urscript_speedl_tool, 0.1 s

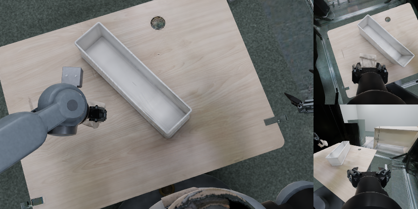R 396 1057 320, -55 57 61, 74 0 67, 101. L -189 1056 221, 1 99 13, 100 0 -3, 70. Camera 1212, 0 97 23, 100 0 0

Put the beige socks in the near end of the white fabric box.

speedl(in_tool([0.000, 0.000, 0.000, 0.00, 0.00, 0.00]), a=5) # right
rq_move(0) # right
speedl(in_tool([0.051, 0.154, -0.026, -0.13, 0.00, 0.58]), a=5) # left
rq_move(181) # left
